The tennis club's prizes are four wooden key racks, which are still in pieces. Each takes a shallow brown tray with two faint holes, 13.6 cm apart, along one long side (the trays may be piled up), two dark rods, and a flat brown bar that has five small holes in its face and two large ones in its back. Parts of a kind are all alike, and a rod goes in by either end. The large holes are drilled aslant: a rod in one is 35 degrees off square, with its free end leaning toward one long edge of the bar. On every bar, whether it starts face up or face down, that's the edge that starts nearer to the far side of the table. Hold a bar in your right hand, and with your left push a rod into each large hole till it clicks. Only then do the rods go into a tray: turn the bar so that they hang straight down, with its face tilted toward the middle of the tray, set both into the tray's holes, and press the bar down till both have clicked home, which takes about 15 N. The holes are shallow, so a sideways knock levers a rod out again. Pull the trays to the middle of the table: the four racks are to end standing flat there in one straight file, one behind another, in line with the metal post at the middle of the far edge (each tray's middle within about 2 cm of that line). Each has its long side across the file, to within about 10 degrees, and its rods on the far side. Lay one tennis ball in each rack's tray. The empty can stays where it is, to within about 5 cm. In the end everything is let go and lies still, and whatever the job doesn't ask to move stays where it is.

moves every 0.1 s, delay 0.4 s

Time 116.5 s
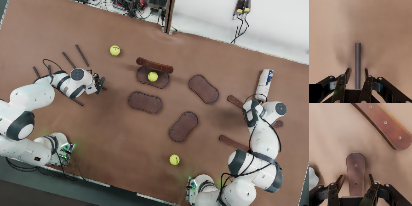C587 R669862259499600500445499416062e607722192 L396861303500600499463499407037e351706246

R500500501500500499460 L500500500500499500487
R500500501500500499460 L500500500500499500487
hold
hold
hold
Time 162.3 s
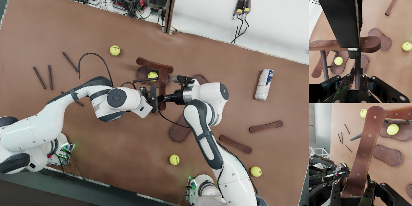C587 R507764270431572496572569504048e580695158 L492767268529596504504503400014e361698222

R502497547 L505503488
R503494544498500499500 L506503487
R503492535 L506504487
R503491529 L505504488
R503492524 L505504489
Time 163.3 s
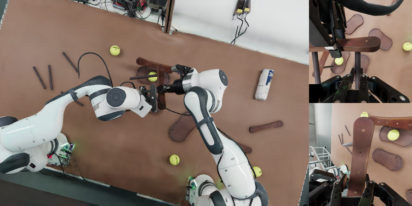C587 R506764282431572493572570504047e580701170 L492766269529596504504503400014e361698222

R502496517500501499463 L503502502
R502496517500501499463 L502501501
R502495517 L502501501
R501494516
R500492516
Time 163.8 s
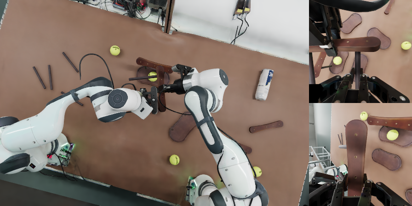C587 R507765282431572492572569504037e580701171 L492767267528596503503502400014e361699222

R499491514 L500498499
R499490512 L500497497
R499491509 L500498495
R500493507 L500499493
R499493507 L500500492
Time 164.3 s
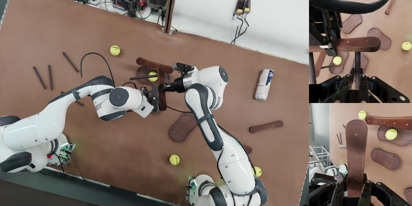C587 R507766283432572490573569502037e580702173 L493768268528596503504501400014e362699223

R499494506 L499501492
R499494506 L499501492
R499495504 L499500495
R499496502501501500490 L500500497500501500490
R500497500 L499500499
R500498498500500500490 L499500502500500500490
R500498498 L497501501
R501497498 L495501501
R502497499 L493501501
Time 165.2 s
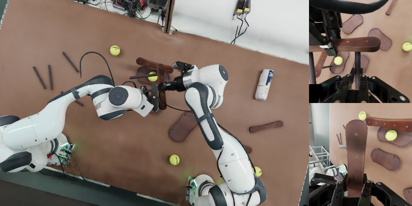C587 R507765284432573490573568502037e580703174 L493767269528596503505502400014e362699223

R502496499 L491501501
R502496499 L491501501
R502496499 L490501501
R502496498 L490501501
R502496498 L490501501
R502496498 L492501501
R501496498 L493501501
R500497498 L495500501
R499497498 L496500501
R499497498 L496500501
R499497498 L496500500
R499498498 L495501500
R499498497 L495501500
R499498497 L495501500
R499498497 L495501500
R499498498 L495501500
R499499498 L496502500
R500500498 L496503501
L497503501
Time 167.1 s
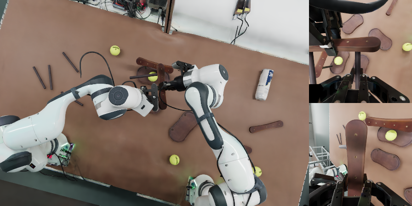C587 R507765284432573490573568502037e580703175 L493767269528596503505502400014e362699223

R502501499 L498503501
R502501499 L498503501
R502501499 L498503501
R502501499 L498502501
R502500499 L498502501
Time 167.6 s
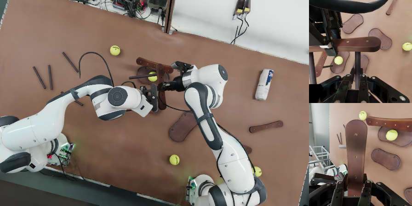C587 R507764284432573490573568503037e580703174 L492767269528596503505502400014e361699222

R502500499 L498501501
R502499499 L498501501
R502499499 L498501501
L498501501
L498501501
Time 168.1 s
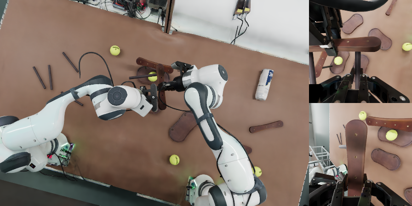C587 R507765284432573490573568502037e580703174 L492767269529596503505502400014e361699222

L498501501
L498501502
L498501502
L498500502
L498500502
L498500502500500501532
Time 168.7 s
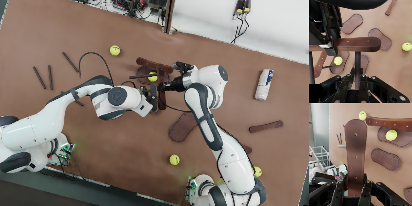C587 R507764284432573490573568502037e580703174 L492767269529596503505502400014e361699222

L498500502500500501532
L498500502500500501532
L500498502500499500521
R495503498 L503493500501500499509
R492504497 L504492499
R492503498 L504493499
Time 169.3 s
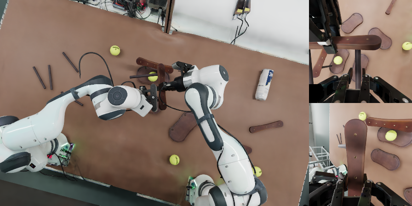C587 R508764284432573491573568503037e580702174 L491769269528596503504501400031e361699223

R493502499 L504495499
R495501501 L504497500
R497500502 L504499500
R499500503 L503500500
R499500503 L503501500
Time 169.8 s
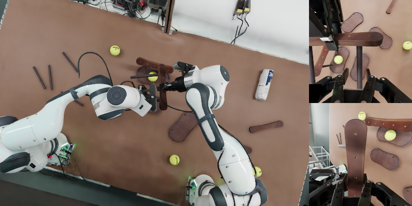C587 R508764283432573490573568503037e580702173 L491768270528596503505502400046e361699222

R499500503 L496492500
R499500503 L490482500
R499500503 L472465504
R499500503 L455451508499500501500
R499500503 L441461524499501502540
R499500503 L433477539500502504540
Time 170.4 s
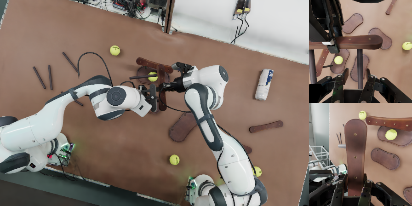C587 R507764283432573490573568503037e580702173 L491767269528596503504502400046e361698222

R499500503 L434505552500503504539
R499499503 L439528557499504505526
R497503502505499498490 L445543558498504505514
R495507500510497495490 L449547557498504505500
R491517497519492488490 L454548557498504505500
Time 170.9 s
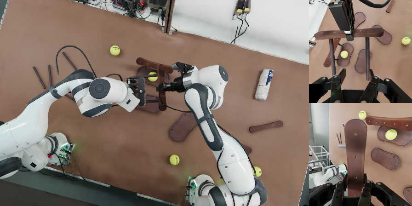C587 R507765283432573490573568503037e580702173 L476753277526596504503504400066e353695218

R489528493526488482490 L459548559499504504500
R487535489530484476490 L464551561499505504500
R487536485532483473490 L466553563500505504500
R489535484532481471490 L468556564500505504500
R492534484531480471490 L470557566501505505500
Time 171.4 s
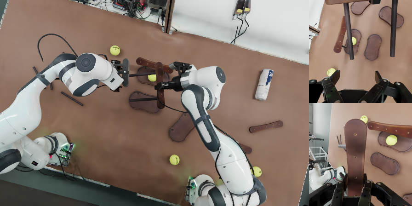C587 R505767286435576496575565511037e579702173 L455766300518598502497503400086e350695222

R495533484530480470490 L473557568502505506500
R498531485529480469490 L476558569502505506500
R500527483526482470490 L480560570502505506500
R502522482523484472490 L482563570502505506500
R505518481520485474490 L485565570502505506500
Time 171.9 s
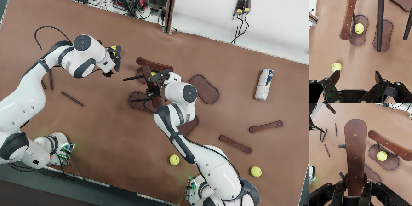C587 R495780286459589518584529546037e573700168 L441785321513599499492500400086e353700233

R507515482519486474490 L488567569501506506500
R509514482519487474490 L491568566501506506500
R508514481519487473490 L493570564501505506500
R506516479519487471490 L495566552501504505500
R505519478519486469490 L497561541501503504500
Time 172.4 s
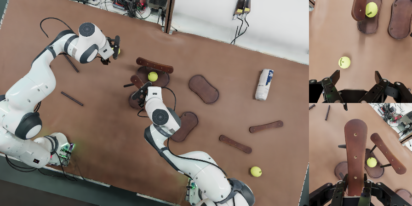C587 R490792283484590540573484566037e568700166 L432807343506600499486500401086e359711250

R505526479518487466490 L497547527501502503500
R503531482518487464490 L497534519502502502500
R502537489516489468490 L497518514503502502500
R500539495513491471490 L496507511503502502500
R502533501510494480490 L495502509503501502500
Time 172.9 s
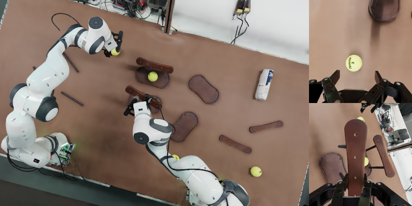C587 R488800276505581559550447569037e563701164 L430832359501600498482498402086e365730264

R504523507508496486490 L495501508502501502500
R504508511507497492490 L495502507
R505496512506498494490 L495503506
R505490511505499496490 L495504505
R505490508505499496490 L497504504
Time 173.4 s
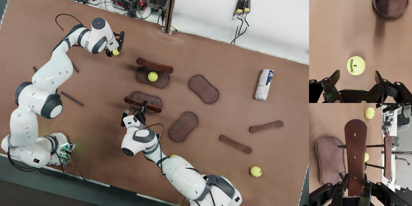C587 R487816269522567571520426564037e554705167 L431838362501600498481498402086e367736267

R505490507505499496490 L498503503
R505491506505499496490 L499501502
R504492505504499497490
R503494503503499498490
R502496502
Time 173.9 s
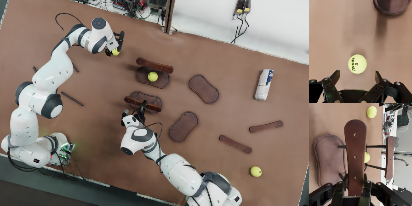C587 R486818270523565572518424563037e552707169 L429838363499600499480499402086e367736267

R502498500
R501499499
L500500498
hold
R501499499
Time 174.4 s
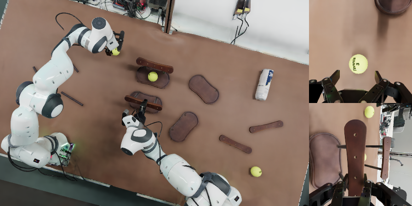C587 R487816272525562575514422560037e552707168 L429838364499600500481500402086e367737268

R501499499
R501499499 L500506499
R501499499 L501512499
R501499499 L501523500
R501499499 L501531501
R501503500501499501490 L502536503
R500507501503498501490 L503536504
R501507500502498501490 L503526505
R501511498 L504521506
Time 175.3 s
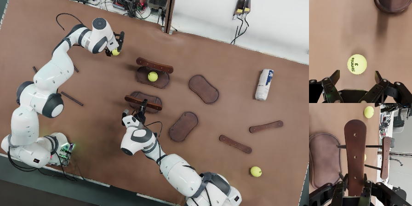C587 R487816272525562575514421560037e552707168 L429840363499600499481498402086e367738268

R500512498 L504517507
R499511499 L503512507
R498511499 L503512506
R497512500 L503513506
R497512500 L503510506
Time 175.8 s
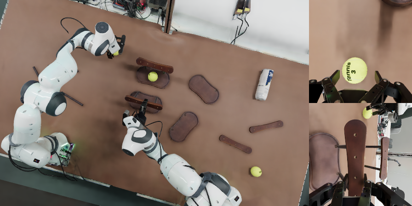C587 R488817272524559577514420558037e552707168 L429852362498600497480497402086e368743270

R497513500 L503510506
R497515500 L503510506
R497516500 L503510506
R497516500 L503510506
R496515497 L503508506
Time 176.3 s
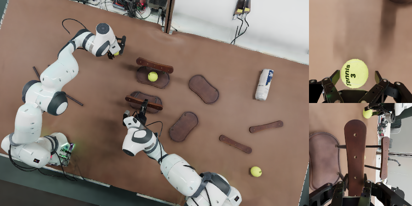C587 R488817272524559577514419557037e552708168 L429856362498600497480497402086e368746271

R495514495 L503507506
R494512495 L503505506
R495511496 L503504505
R496510498 L503503505
R498510499 L503503505
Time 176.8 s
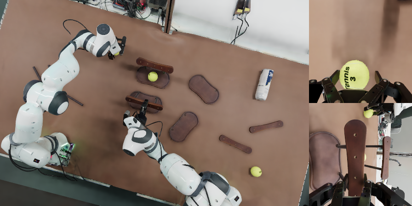C587 R488819272524559577514419557037e551708169 L429858363498600497480497402086e369747271

R498510500 L503503505
R498510500 L503503505
R498509500 L502503504
R498508500 L501502503
R498505500
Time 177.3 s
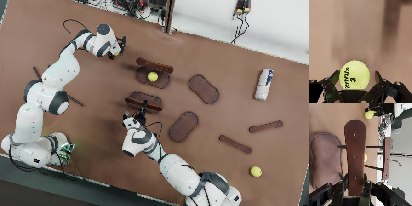C587 R487820270523559577514420558037e551708168 L429859363498600498480497402086e369748271

R499505501
R499505501
R499505501
R499505501
R499505501
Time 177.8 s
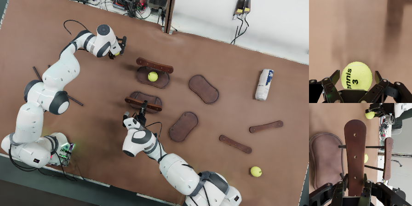C587 R487821270523560577514420558037e550708169 L430860364499600499480499402086e369748272

R500504502497500501490
R501504503496500501490
R502504506493500502490
R504503509490501502490
R506503511488501503490
R507504513487501503490
R508505514486501503490
R508505513486501503490
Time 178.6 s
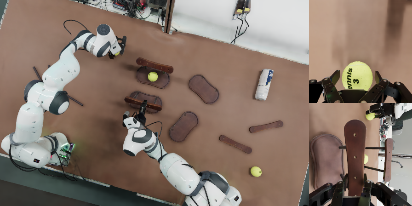C587 R487821271521561576515421559037e551708169 L430859364499600499481499402086e369748272

R508506513486501502490
R507507513486501502490
R504507512487501502490
R502508510488501502490
R501508508489501502490
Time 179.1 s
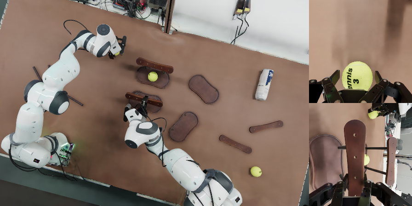C587 R488819278519570568517429568037e554709172 L430859364499600499481499402086e369748272

R501508507490500502490
R501507506490500501490
R500507505491500501490
R500506504492500501490
R500505503493500501490
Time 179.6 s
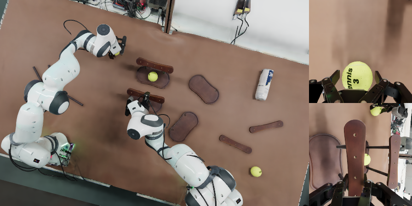C587 R491819283517577561519437575037e556709175 L430859364499600499481499402086e369748272

R500505501494500501490
R499505499494500500490
R499505498495500500490
R499505498495500500490
R499505497496500500490
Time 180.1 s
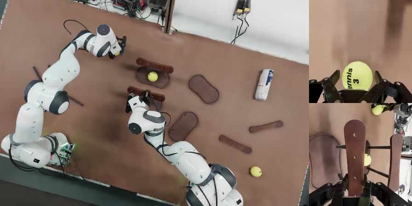C587 R491819286516581556520442579037e557710177 L430859364499600499481499402086e369748272

R499505497496500500490
R499505497496500500490
R499505497496500500490
R499514495494500500490
R500523492493500499490
R501528490492500499490
R502533488491500499490
R502536487491501499490
R502537486490501499490
R502537485490501499490
R502537485490501499490
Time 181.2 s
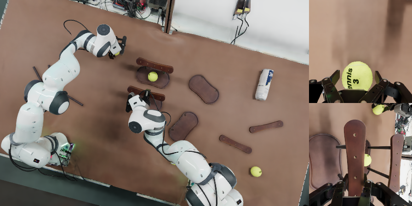C587 R491819286516582555520443579037e557711177 L430859364499600499481499402086e369748272

R503537485490501499490
R503537485490501499490
R501524489492501500490
R500512493494500500490
R499507495495500500490
R498502496496500500490
R499497497496500500490
R499493497496500500490
R499488498496500500490
R499483498497500500490
R502481503497501500490
R504479508
R504479507
R504481509
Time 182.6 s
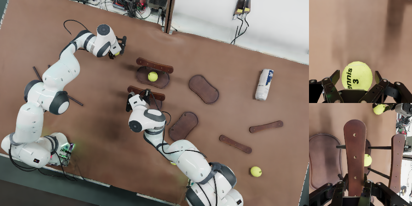C587 R491819286516583554520444580037e557711178 L430859364499600499481499402086e369748272

R503483508
R502485508
R500485507
R500485508
R500485508
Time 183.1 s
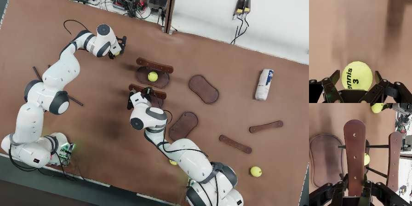C587 R494818289516583554521444580037e558711179 L430859364499600499481499402086e369748272

R501485509
R500485506
R498485504
R497485502
R496485500
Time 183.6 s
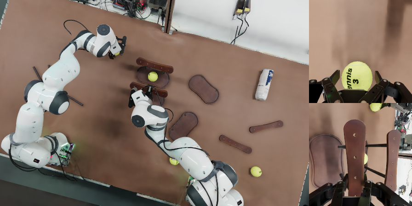C587 R495818292516583553521444580037e558712180 L430860364499600499481499402086e369748272

R496485500
R496485500
R497486500
R499489499
R500493498
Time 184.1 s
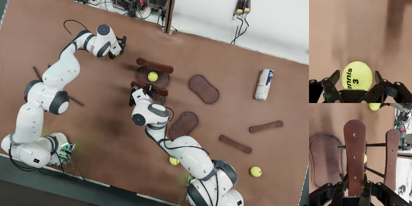C587 R496818293516583553521444581037e559712181 L430860364499600499481499402086e369748272

R502496497
R503498497
R503498498
R502498498
R502498498
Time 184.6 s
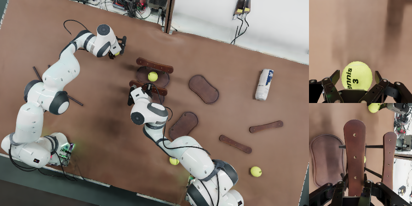C587 R495815294516584552521446581037e559712181 L430859364499600499481499402086e369748272

R502499497
R502499497
R502500497
R501501497
R501501498
hold
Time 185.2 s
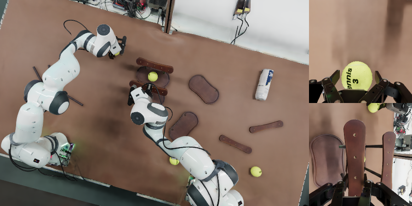C587 R495814294516584552521446581037e559712180 L430859364499600499481499402086e369748272

hold
hold
hold
hold
R499504501 L500500500500500499460
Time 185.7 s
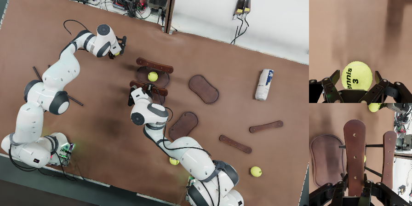C587 R495814293516584552520446581037e559712180 L430859364499600499481499402086e369748272

R499508501500501500490 L500500500500500499460
R499512501 L500490500500500499460
R498516502 L500480500500500499460
R497516503501502501490 L501457497500501499460
R496517504 L501436494500502499460
R496515506 L502421481500505499460
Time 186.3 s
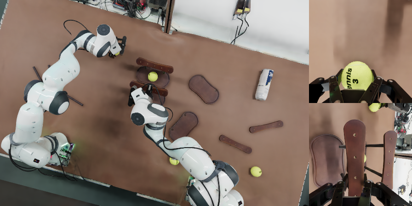C587 R495814293516584552520446582037e559712180 L430859364499600499481499402069e369748272

R495513507 L504414469501508499490
R494511508 L506424447501514498490
R494509508 L506438431502519498490
R494508509502501501533 L506454417503524498490
R494508509502500501533 L507464412505526498490
